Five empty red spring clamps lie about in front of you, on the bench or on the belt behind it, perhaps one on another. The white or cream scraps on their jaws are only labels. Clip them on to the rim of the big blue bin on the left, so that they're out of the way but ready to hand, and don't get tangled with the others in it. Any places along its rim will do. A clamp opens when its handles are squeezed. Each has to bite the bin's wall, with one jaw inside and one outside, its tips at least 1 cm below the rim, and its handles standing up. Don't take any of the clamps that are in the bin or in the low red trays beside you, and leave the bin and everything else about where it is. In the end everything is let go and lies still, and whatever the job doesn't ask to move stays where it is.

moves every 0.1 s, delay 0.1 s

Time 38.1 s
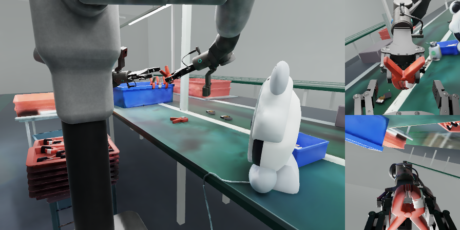C514 R493518483423537551460534415042e532463374 L481511486587487453460534415072e352490501

L519493489
L520493488
L519493489
L517494490
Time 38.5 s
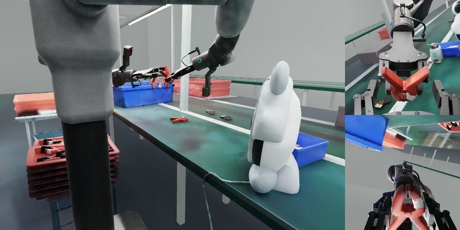C514 R493518483423537551460534415042e532463374 L489509481587487453459534415072e355493503

L513495493
L509496495
L505497498500500500479
L502498499500500500479
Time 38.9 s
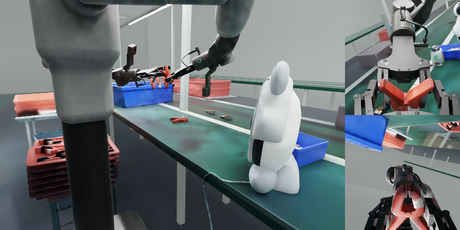C514 R493518483423537551460534415042e532463374 L492509479587487453459534415065e358496503

L501498500500500499486
L501499500500500499494
hold
hold
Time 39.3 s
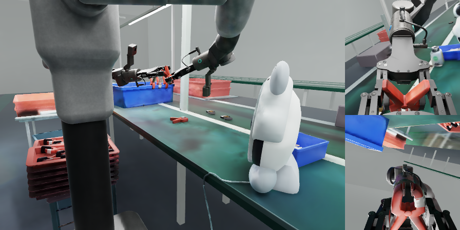C514 R494518483423537551460534415042e532463374 L493508479587487453459534415055e358497503

hold
R500500499500500500531 L500499501500500500460
R500500499500500500531
R500500500500500500526 L500500501500499500460
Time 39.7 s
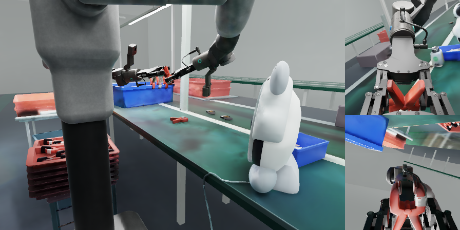C514 R493518482422537551460534415064e532463374 L493508479587487453459534415027e358497503

R501500500500500500508 L500501500500500500473
L499501499500500500476
L500500500500500500476
L500500500500500500476
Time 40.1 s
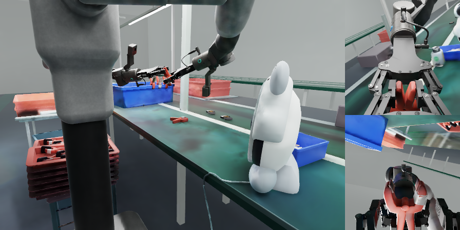C514 R493518482423537551460534415071e532463374 L493508479587487453459534415024e357496503

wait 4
R507497496 L492501504
R514493491 L485502508
R523491487497506499500 L477506513500498502490
R527490485494511499500 L471509517500496503490
R522504487487521499500 L465514524500488506490
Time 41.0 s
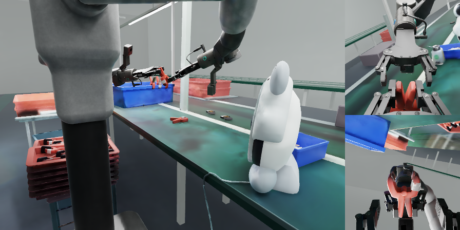C514 R501515478427540555454530417071e533460368 L484509484588487455461534414024e351491499

R516518491481529498500 L461517531499480509490
R506530490479530497500 L462516542497475511490
R503534492479529497500 L466512552496472511490
R500539492477528497500 L474504559496473509490
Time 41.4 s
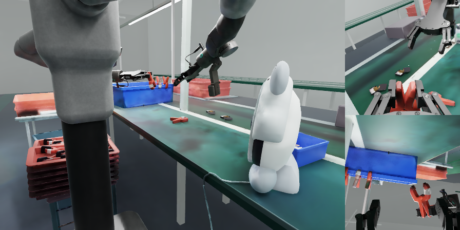C514 R508526475457560567421511440071e533453359 L471515501599499486487528405024e339485483

R500540493476528496500 L480497561495476507490e489501463
R499537493477523496500 L485491562494478506490e495508474
R500533494478519496500 L488486564494479504490
R502530498482514496500 L492483563495481503490
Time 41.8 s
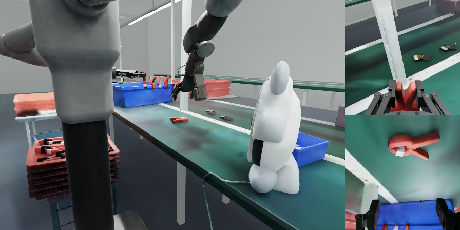C514 R510542472484583553404500472071e532451366 L464513526598510519517518403024e335484472

R501527501486509497500e497511531 L494483563495482503490
R502520502491504498500e498511521 L496482563494483502490e508514514
R500513504495501499500 L496482564494483502490e511515519
R500506503 L497484560494483501490
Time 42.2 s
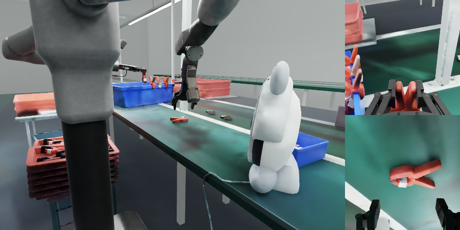C514 R511551473491590542402500479071e531454375 L461508552589518542541510409024e337487477

R500502502 L499488554494484500490
L500497542494486500490
L500503533494488500490
L501509518495492500490
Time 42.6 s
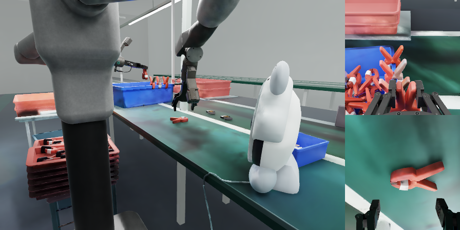C514 R511552473491591541402500479071e531454377 L460507570578523558559502420024e341490484

L501509509497495500490
L501506503
L501502501
hold
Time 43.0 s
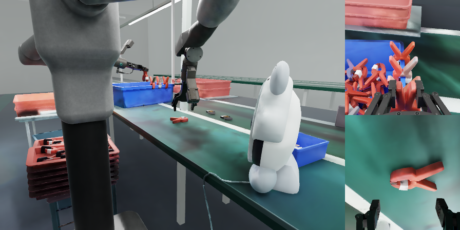C514 R510552473491591541402500479071e531454377 L460510572576525561563499422024e342491487

hold
L501498501
L501498501
hold
hold
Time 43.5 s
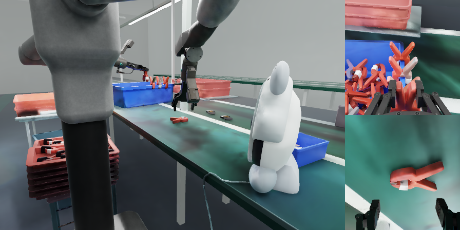C514 R510552473491591541402500479071e531455378 L460510572576525561563499422024e343491487

hold
R499510503 L500508500
R498520506500499500500 L500515500
R498526506 L500521500
R498526506 L500523499
R498520504 L500522499
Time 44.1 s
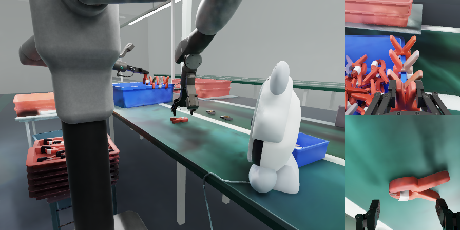C514 R510560476491591541402500478071e530459381 L460517573575524561563500422024e343491487

R499514503 L501521499
R500507501 L501513500500499500540
R500503500 L500508499500499500540
R500501500500499500460 L501503499500500500540
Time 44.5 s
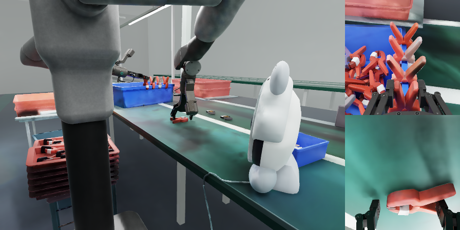C514 R509563477491591541402500478071e530462383 L460522572575525562564500423051e344492488

R500501500500499500460 L500501500500500500521
R500500499500500500460 L500500500500500500508
R500500499500500500460
R500500500500500500460
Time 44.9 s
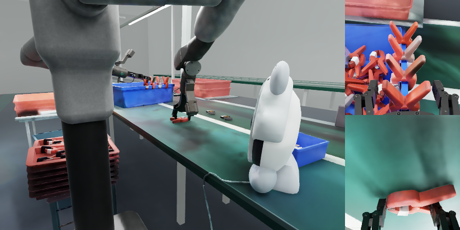C514 R509564477490591541403500478056e530462383 L460523572575525562564500423072e344492488

R500500500500500500460
hold
R500491500
R500481500
R500473501
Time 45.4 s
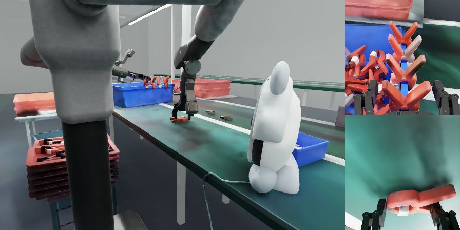C514 R509561476490591541403500478055e530460382 L460523572575525562564500423072e344492488

R500470502
R500481501
R500492501
hold
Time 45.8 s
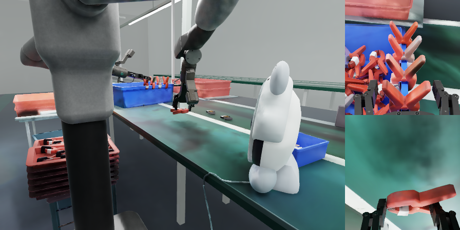C514 R510553477491591541403500478055e530455380 L460523572575525562564500423072e343492487

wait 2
R499489503501501505490 L495494496
R499479506502502509490 L490488492
R502466512505505515490 L485482482501503497500
R501459514506507521490 L483477474501507494500
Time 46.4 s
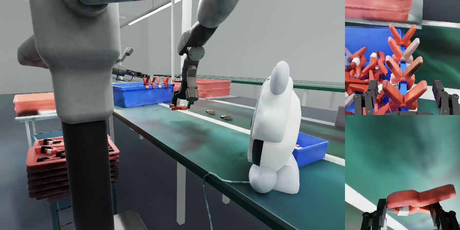C514 R508546478479588544403487480055e531455377 L457518568577523560562499421072e341492483

R503453517508509527490 L495480462501511489500
R504451519509510530490 L510483452502515486500
R504453519509511533490 L522491445503516487500
R503456518509511534490 L526494446503515489500
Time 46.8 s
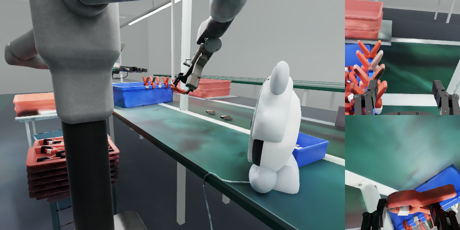C514 R507526485452566557415448488055e532458372 L460510550590506544544493410072e338492474

R503463517508510531490 L530495445503516489500
R503468516508509529490 L531494446504517489500
R502475513506508524490 L531496447504518490500
R502481511505507519490 L530496447506518491500e513518512
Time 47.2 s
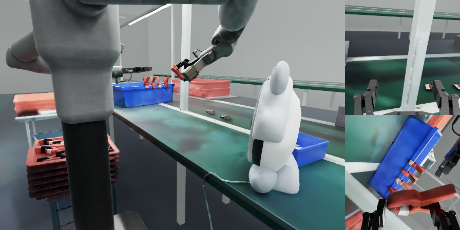C514 R508512492438536570442419490055e533465371 L473507528597489520520494402072e341496475

R501487508503504513490 L529494447508520492500e515517516
R501491506502503509490 L528492447510521492500
R501496503501501504490 L524491453514522495500
L522490458515522498500
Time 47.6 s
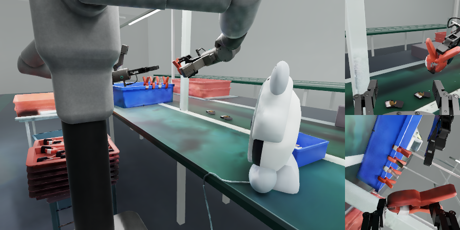C514 R508508494437525574453412490055e533468370 L484504506597479488489508401072e347501484

L521490472514517500500
L521491481512513501500
L517494489508508501500
L513496494505504500500
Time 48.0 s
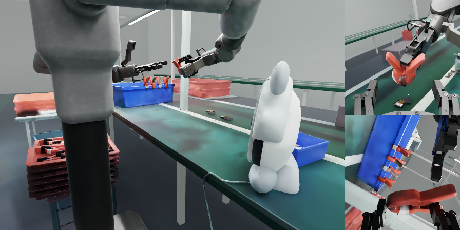C514 R508508494437525573453412490055e532469371 L491501496593484466470523407072e353501495

L507499498
L502500500
hold
hold
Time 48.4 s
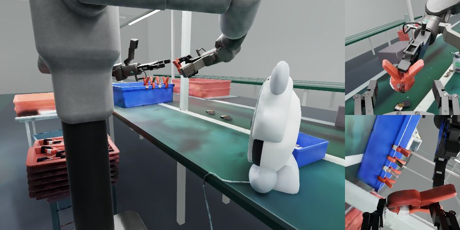C514 R508508494437525573453412490055e532469371 L493500496592484465469525408072e356501498

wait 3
L507500499
L515499496
L520496493
L521495492
L520495492
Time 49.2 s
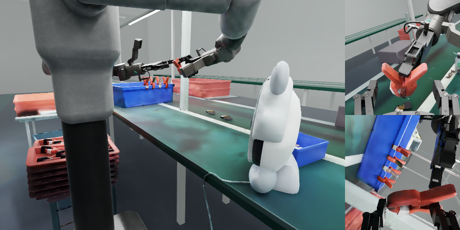C514 R508508494437525573453412490055e532469371 L500500494593485465469525408072e360503500

L518495493
L513495495
L509496497
L505498498499500499479
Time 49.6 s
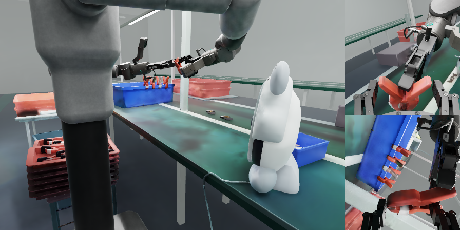C514 R508508494437525573453412490055e532469371 L505499491592485465469525408072e364506501

L502498499499500500479
L501499500499500500486
L500499499500500500490
L500498499500500500490
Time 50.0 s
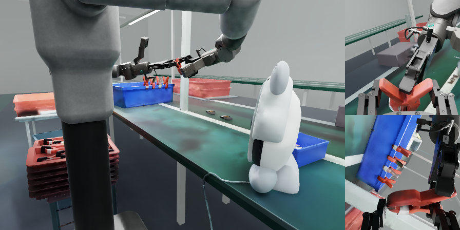C514 R508508494437525573453412490055e532469371 L506499491592485465469525408062e365507502

L500498499500500500490
R499499501500500500518
R499500501500500500518
R499500500500500500516
L500501500500500500495
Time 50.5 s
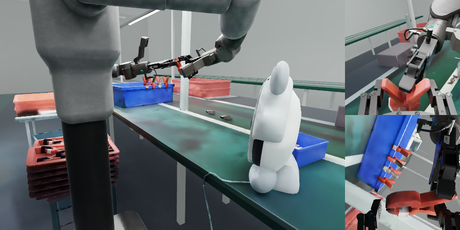C514 R507508494437525573453412490071e532469371 L506499491592484465469525408055e365507502

hold
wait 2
R505498495
R509496490
R513495485
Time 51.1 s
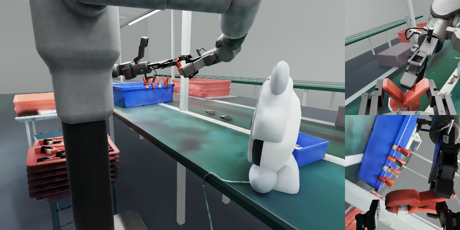C514 R510507492437525574453412490071e533468369 L506499491592485465469525408054e365507502

R514495482
R509497488 L500500500500500500460
R503499496 L500500500500500500460
L500500500500500500460
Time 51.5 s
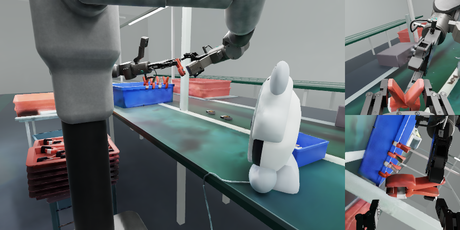C514 R513506488437525574453412490071e533467365 L506499491592485465469525408026e365507502

L500500500500500500475
L500500500500500500476
L500500500500500500476
L500500500500500500476
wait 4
R504499495 L491501504
R509497490 L483503507
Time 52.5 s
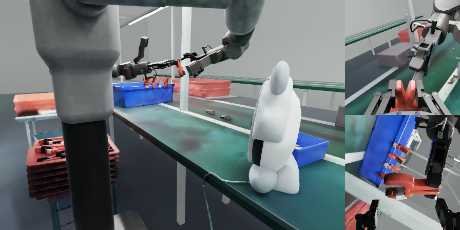C514 R513506487437525573453412489071e533467364 L505499492592484465469525408024e363505501

R515495484 L474506511499498503490
R518493480 L468508514497495505490
R519484481500503496500 L461515522494490511490
R519476483499504493500 L458521531491485517490
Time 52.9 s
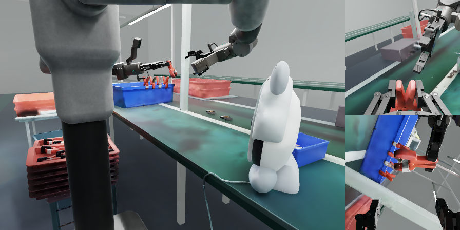C514 R520503480439527574451413491071e533464359 L493502498596489473475518405024e353498495

R514479485499504492500 L456523540491482519490
R513488486499504492500 L456521545491481518490
R509498490499503495500 L458517550492480516490
R506502493500502497500 L460513553493480515490
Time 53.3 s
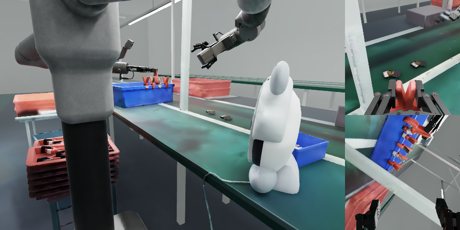C514 R525497475445534577443418495071e533460352 L476511517599513499499501400024e340490481

R503504497 L463506556494479513490
R501502499 L464500558495479512490
L467492558497479509490
L470486559500479507490e501506496
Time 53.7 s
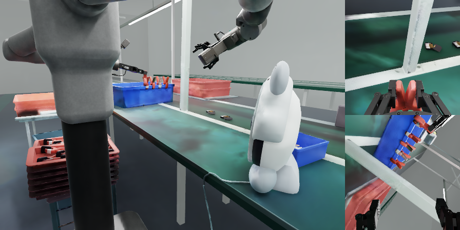C514 R526498474446535577441419495071e533459350 L461512540591531527530494405024e336488474

L475483555502479504490e504511499
L480478551504480500490
L486487539506483498490
L490497530508485497490
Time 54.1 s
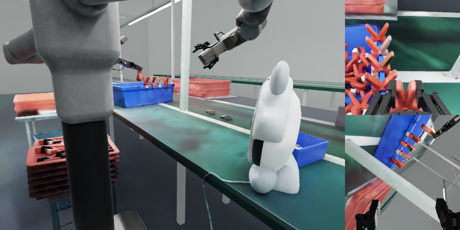C514 R526498474446535577441419495071e533459350 L452507561579532553556500417024e337491473

L497507515505491497490
L501511504502495498490
L501507501
L501501499
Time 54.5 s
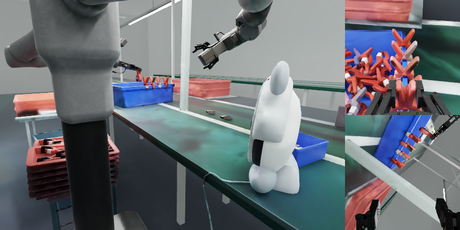C514 R526498474446535577441419495071e533459350 L450511565574527562564503423024e338493473

L501497500
L501497500
L502497500
L502497500
L501498499
hold
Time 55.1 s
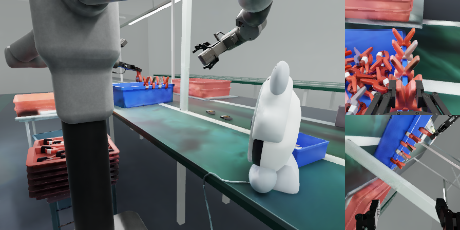C514 R526498474446535577441419495071e533459350 L450510565574527562564503423024e339494473

hold
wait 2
L500507500
L500515500
L499523501
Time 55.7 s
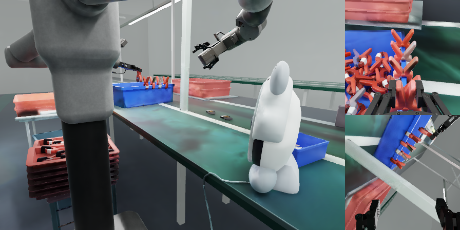C514 R526498474446535577441419495071e533459350 L451512565574526562563503423024e339494473

L499525501
L499524500
L500522500
L500515500500500500540
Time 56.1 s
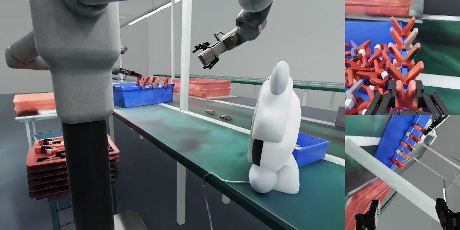C514 R526498474446535577441419495071e533459350 L451520565574526562564503423024e339495473

L500510500500500500540
L500505500499500500540
L499503500499500500521
L500501500500500500508
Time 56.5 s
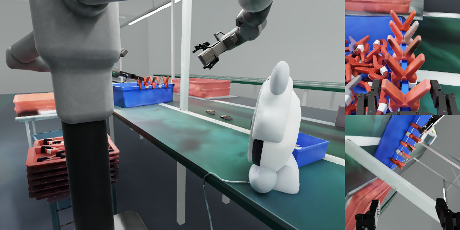C514 R526498474446535577441419495071e533459350 L451523565574526562563502423070e339495473

hold
hold
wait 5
L495495496
L490490493
